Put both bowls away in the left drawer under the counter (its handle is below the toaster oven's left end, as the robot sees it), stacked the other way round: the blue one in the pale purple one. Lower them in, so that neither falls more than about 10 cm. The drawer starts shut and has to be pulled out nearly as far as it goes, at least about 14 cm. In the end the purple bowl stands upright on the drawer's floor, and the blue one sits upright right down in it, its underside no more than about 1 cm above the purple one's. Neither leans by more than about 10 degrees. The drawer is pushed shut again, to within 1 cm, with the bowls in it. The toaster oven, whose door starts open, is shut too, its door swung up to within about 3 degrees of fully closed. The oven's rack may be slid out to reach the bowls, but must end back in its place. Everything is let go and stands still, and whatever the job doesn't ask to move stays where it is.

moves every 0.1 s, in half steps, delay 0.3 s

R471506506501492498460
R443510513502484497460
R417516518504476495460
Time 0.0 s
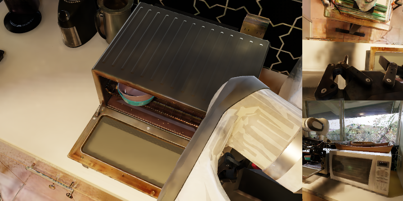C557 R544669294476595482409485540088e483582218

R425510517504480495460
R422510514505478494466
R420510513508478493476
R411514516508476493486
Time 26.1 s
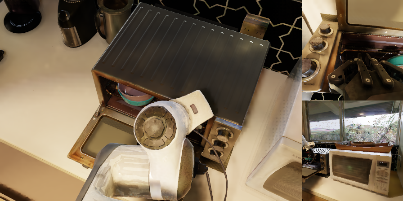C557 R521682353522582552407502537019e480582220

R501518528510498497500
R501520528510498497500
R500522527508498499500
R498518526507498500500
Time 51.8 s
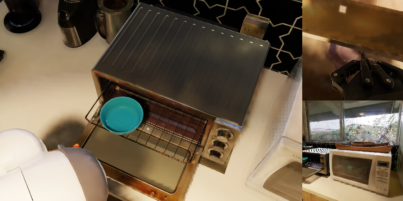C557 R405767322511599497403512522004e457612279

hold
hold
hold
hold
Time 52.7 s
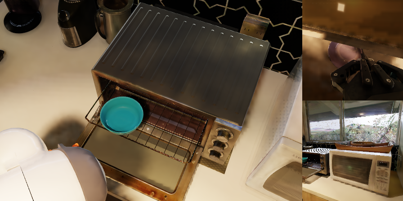C557 R404768324510599497403511524004e457614280

hold
hold
hold
hold
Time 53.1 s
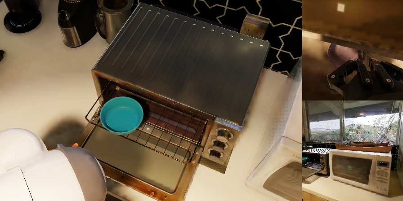C557 R404769323510599497403510524020e457614280

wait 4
R503476500
R503454500
R504404501498504499500
R508362496498506496500
R516330489496506492500
R525314484496506489500
R531362478494502491500
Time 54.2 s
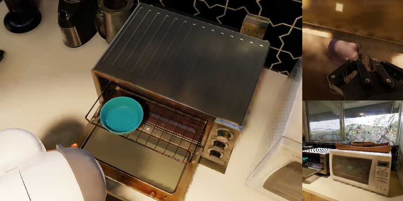C557 R402763325509600498404509527020e457611277

R535366476494502491500
R537368478492504491500
R537352480492504491500
R534334485493506490500
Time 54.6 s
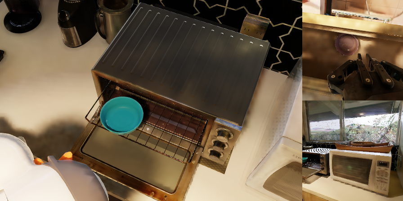C557 R401740327511599498406511532020e461599266

R533324490493506490500
R530322490493506490500
R543328499493506490500
R555336506492508491500
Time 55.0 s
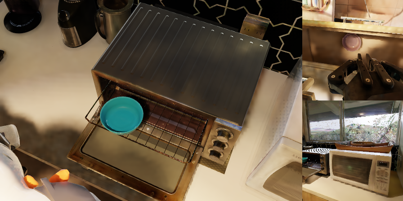C557 R403720325513599496408514537020e465592255

R579352521490506490500
R598364533488502489500
R618384546487500490500
R629400554487498490500
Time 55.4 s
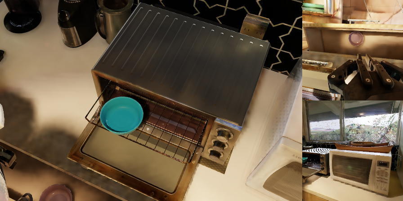C557 R406694326517598495411517542020e468587244

R625424551488498493500
R614442545488498493500
R603454539489498492500
R580466527489496492500
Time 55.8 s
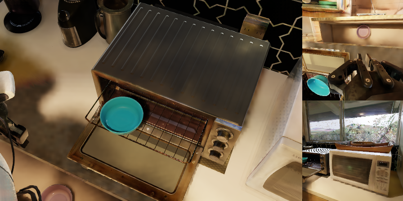C557 R421677334520598493412521543020e470585240

R582472531492496491500
R588476539492496491500
R601478545492496491500
R590482540493496492500
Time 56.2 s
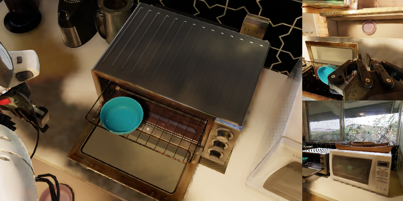C557 R433670340520597490413523544020e472585240

R592488544493496492500
R594494545493496492500
R599496549493494492500
R589498541493496492500
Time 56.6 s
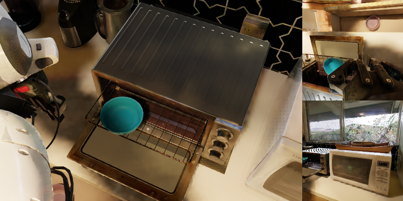C557 R443667345521597490413523544020e474585242

R583498539492496494500
R574500535492496494500
R566498532493494492500
R561500528493494492500
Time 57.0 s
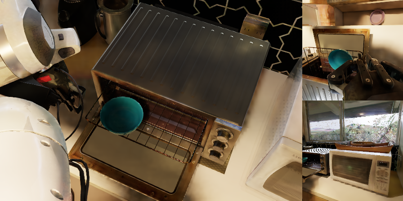C557 R454666351521597490413524544020e475586244

R555500523493496492500
R550500520492496494500
R547498517492496494500
R546498515492496494500
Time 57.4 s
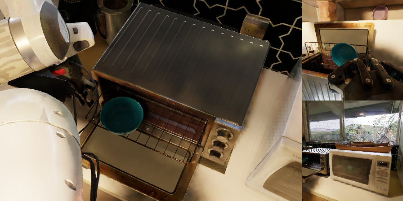C557 R460666355522597490413524543020e476587247

R546498515493496492500
R546498512493496492500
R543498509492496494500
R537498508492496494500
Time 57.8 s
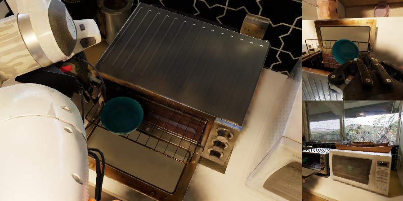C557 R463666357521597490413524543020e477587248

R534498505492496494500
R530500503492496494500
R529500502492496494500
R530500500492496494500
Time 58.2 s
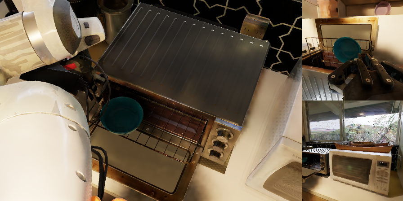C557 R465666358522597490413524543020e477588249

R525500504494498495500
R515500504
R503500502
hold
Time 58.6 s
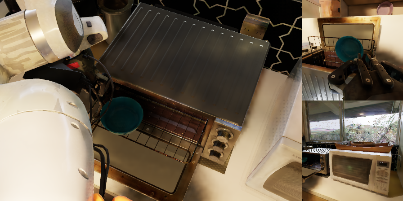C557 R467666358523596488413526542020e477588250

R494498498
R497498498
hold
hold
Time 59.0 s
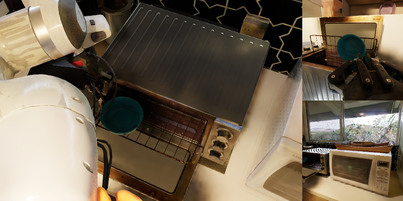C557 R469666359524596486413528541020e478589252

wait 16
R497524498500496500500
R494540498
R492552501500494500500
R491550506502492501500
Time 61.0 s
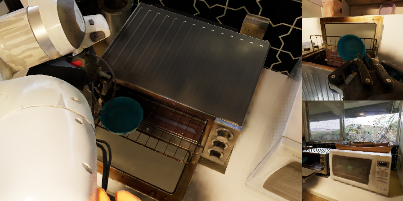C557 R469666359524596486413528541020e478588251

R494544508503494500500
R497536510503494500500
R499530512
R499528512
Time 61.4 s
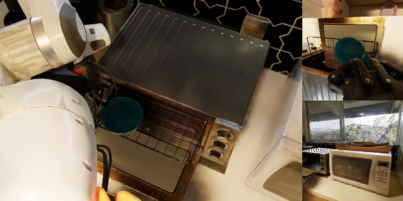C557 R468672357525596485413529539020e478588251

R500526513
R502526514
R503526512
R504522515
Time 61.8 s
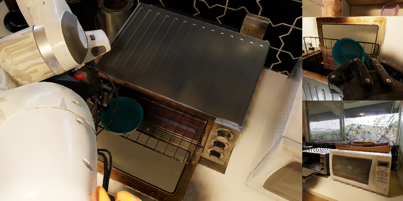C557 R468676356525596485412529538020e478588251

R504516515
R504510515
R502508517
R502508517
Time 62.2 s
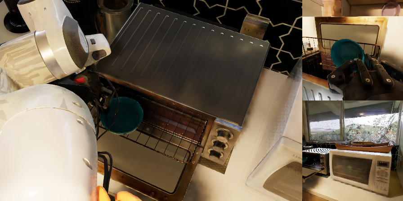C557 R468678356525596485412529538020e478588251

R502508517
R502508514
R503506510
R502504507
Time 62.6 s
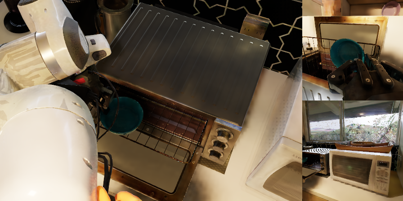C557 R468679356525596486412529538020e478588251

R499502504
hold
hold
hold
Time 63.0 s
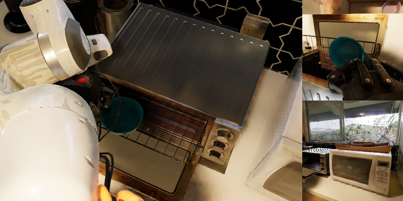C557 R469680358525596487412528538020e478589252

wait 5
R499498502500500500480
R500500500500500500480
R500500500499500502484
R498500499499500502494
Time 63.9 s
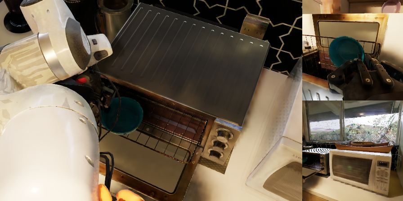C557 R469680358525596487412528538018e478589252

hold
hold
hold
hold
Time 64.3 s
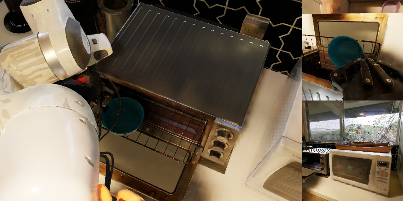C557 R469679358525596487412528538004e478589252

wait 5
R496470492
R492440487
R469430472500496500496
R447432458500492500496
R431444449500490500496
R431460446500490500496
R443474450501492498496
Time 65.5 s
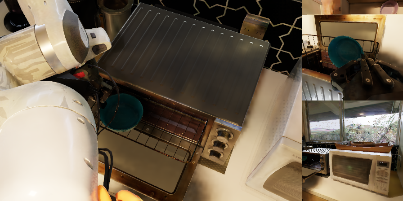C557 R467674358524596487411527538004e477588251

R456484455
R468492459
R476496459500500497496
R480498463
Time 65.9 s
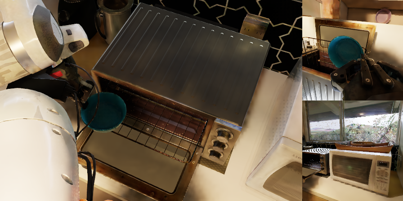C557 R457668354524596489409526532004e476587247

R482496464
R484496465501502498496
R484496465
R485496464
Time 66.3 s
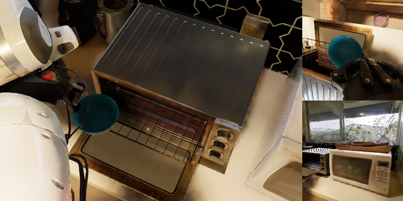C557 R452667352524596490408526530004e475587246

R490496467
R496496469
R499498472
R500498473
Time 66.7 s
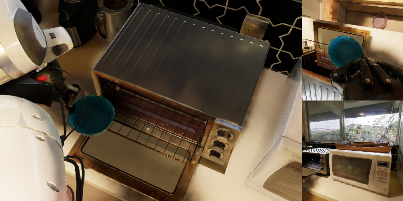C557 R450667350524597490408526529004e474586245

R502498474
R502498474
R500498477
R500498483
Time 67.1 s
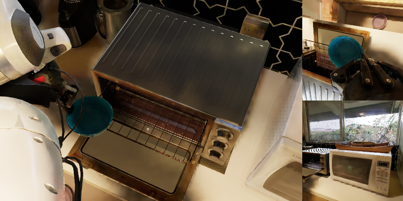C557 R449667350524597490408526529004e474586245

R500500490
hold
hold
R500502507
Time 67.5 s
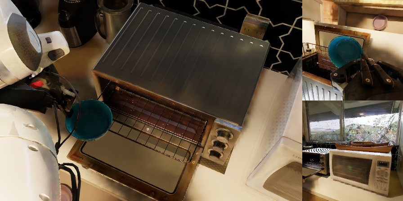C557 R449666347525596490409527531004e474585242

R500502507
R500502507
R500502507
R500502507
R500502507
R500502507
R500502507
R500502507
R500500507
R500500507
R500498507
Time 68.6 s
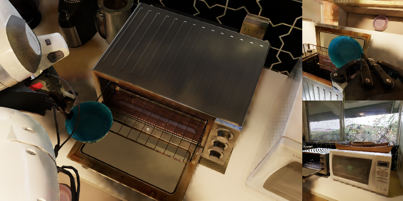C557 R449667346525596490409527531004e474585241

R498498506
R499498504
hold
hold
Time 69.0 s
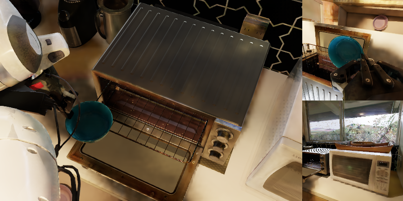C557 R449667346525596490409527531004e474585242

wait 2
R478512486
R453524473
R430538460500498500496
R437536461
R433540455
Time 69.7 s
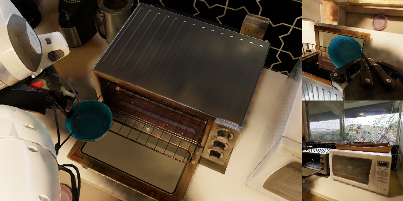C557 R448667346525596490409527531004e474585242

R435542454504500498496
R428546449
R442538454
R441538451
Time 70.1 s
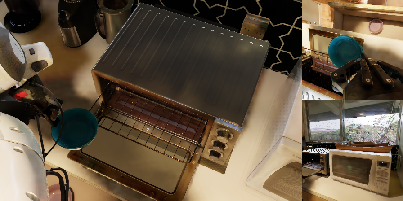C557 R439671343524596490408526529004e473586242

R439540452
R431546449501500498496
R443540455
R443546455
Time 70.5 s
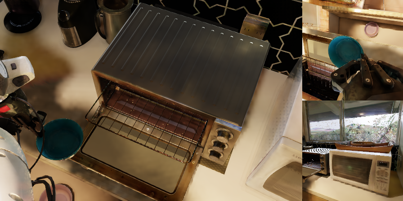C557 R429676337524597491408526529004e471586242

R443552455
R437560453503500500496
R451552459
R456560462
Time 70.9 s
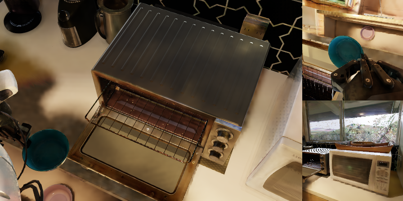C557 R420682332524597491407526528004e470586243

R462568467
R462582467
R475566474
R483572480504498495496
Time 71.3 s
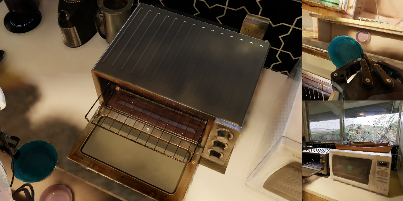C557 R411689328523597491407525527004e468587245

R488578486505496494496
R490588487505496494496
R491598488505496494496
R494604491505496494496
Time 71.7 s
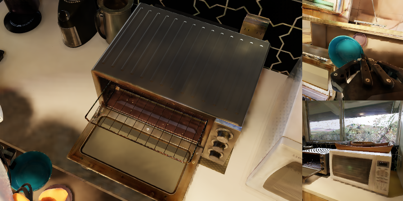C557 R406699325522597490407524528004e466589249

R498604493505496494496
R500604493504496495496
R502604494505496496496
R502600497505496496496
